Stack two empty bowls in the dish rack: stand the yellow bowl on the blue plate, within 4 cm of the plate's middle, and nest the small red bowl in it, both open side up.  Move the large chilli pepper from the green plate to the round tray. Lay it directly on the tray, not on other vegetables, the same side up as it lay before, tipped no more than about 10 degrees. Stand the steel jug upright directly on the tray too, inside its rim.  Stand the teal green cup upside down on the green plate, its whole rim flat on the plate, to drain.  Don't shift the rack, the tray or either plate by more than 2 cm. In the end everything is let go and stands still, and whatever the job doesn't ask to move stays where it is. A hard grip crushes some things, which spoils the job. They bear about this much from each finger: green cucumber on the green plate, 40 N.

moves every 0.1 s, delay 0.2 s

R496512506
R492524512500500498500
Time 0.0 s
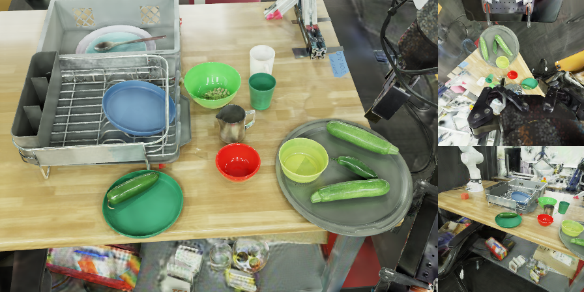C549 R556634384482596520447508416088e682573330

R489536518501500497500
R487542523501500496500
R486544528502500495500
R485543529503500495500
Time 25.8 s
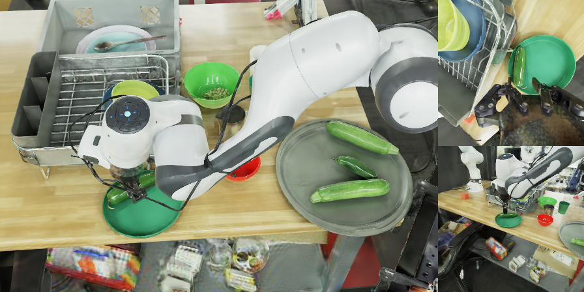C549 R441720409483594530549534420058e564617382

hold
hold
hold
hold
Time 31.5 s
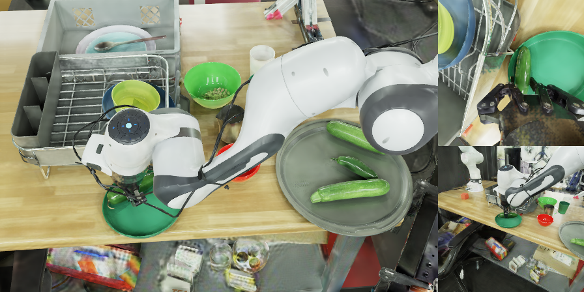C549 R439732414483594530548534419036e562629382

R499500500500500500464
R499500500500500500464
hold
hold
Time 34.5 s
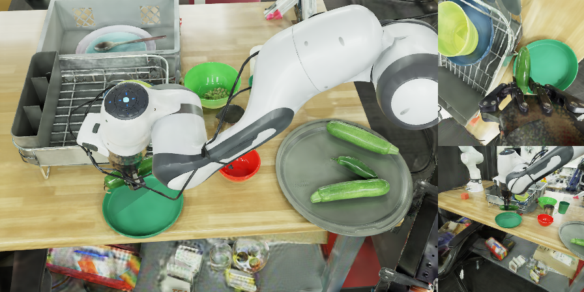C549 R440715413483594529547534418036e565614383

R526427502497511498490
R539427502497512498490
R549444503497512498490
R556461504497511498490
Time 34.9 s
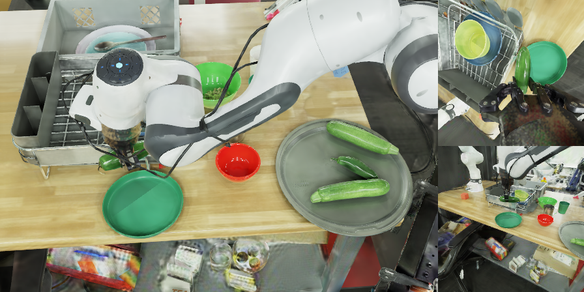C549 R444693414485595528539531414036e570602383

R559474504498511498490
R547486502498508498490
R546492501498508499490
R546496501498508500490
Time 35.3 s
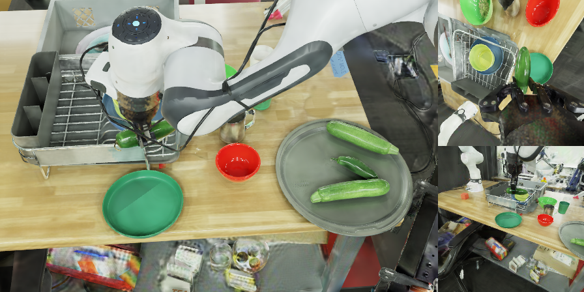C549 R458684416490596527533528410036e579588384

R549498502498509501490
R540497502498507502490
R541499502498508502490
R543501502498508502490
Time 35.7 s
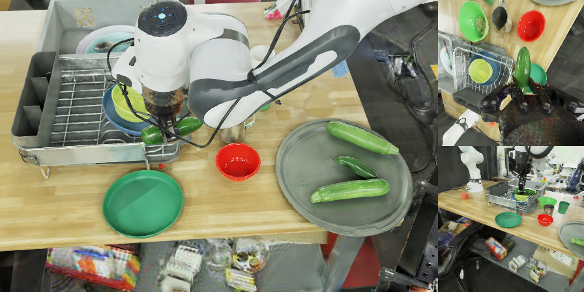C549 R469685417493597525528526408036e585581383

R546504503498509502490
R537502502499507502490
R537503503499507502490
R538505503499508502490
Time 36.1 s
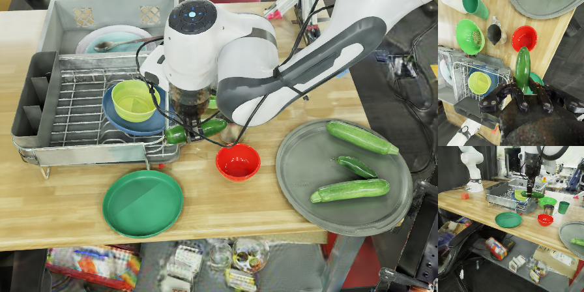C549 R481687418495597524523524406036e592575383

R541508504499509502490
R533505504499508503490
R533507505499508503490
R534508505499508503490
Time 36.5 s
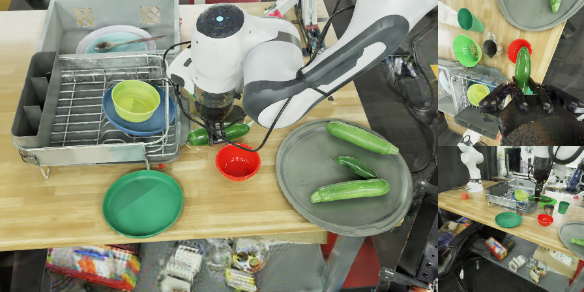C549 R493691419497597522517522404036e597570381

R538511505499509503490
R530507505499507503490
R530508505499507503490
R531509505499508502490
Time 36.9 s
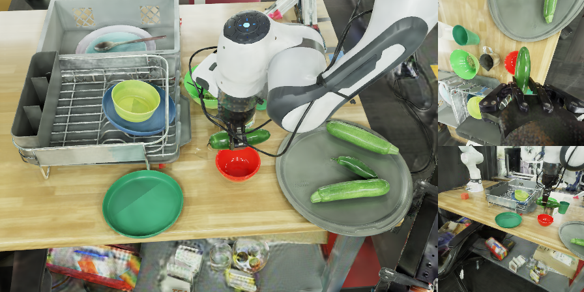C549 R506697420499598520511520403036e602567380

R534512506499509502490
R526508505499507503490
R526510505499507503490
R527512506500508503490
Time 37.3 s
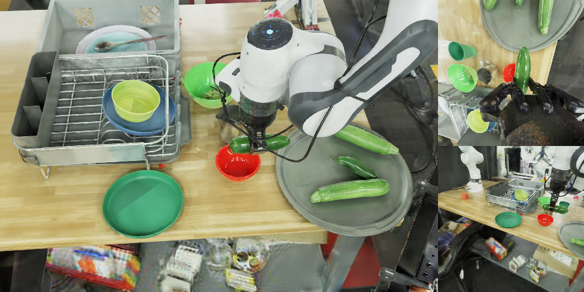C549 R517703421501598518505518402036e605566380

R531515507500509503490
R523511506500507503490
R524512507500507502490
R525513508500507502490
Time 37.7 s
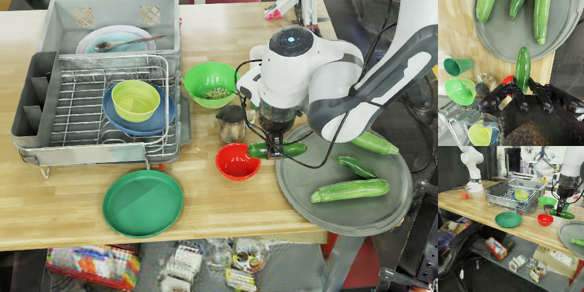C549 R527709421502599516498516401036e607565381

R528517509501508502490
R521513509501506503490
R521516509501506503490
R521519509501506502490
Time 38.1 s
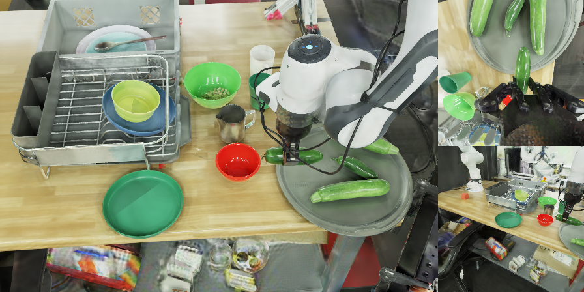C549 R537715421503599514491514401036e607565382

R521522510501506502490
R515520509501505502490
R506521508501504502490
R499521507501503502490
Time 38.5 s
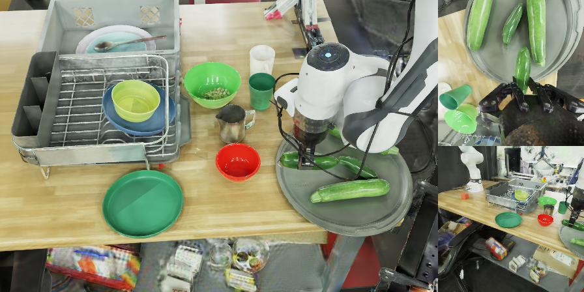C549 R545720422504599513486513402036e607566384

R494520507501502502490
R492519506
R489517506
R487514506
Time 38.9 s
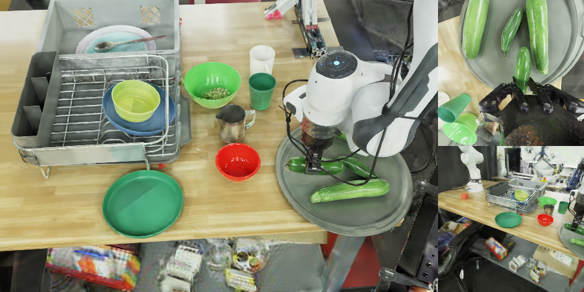C549 R549726422504599512484512402036e606568386

R486513507
R485511508502500502490
R484511509502500502490
R484511509502500502490
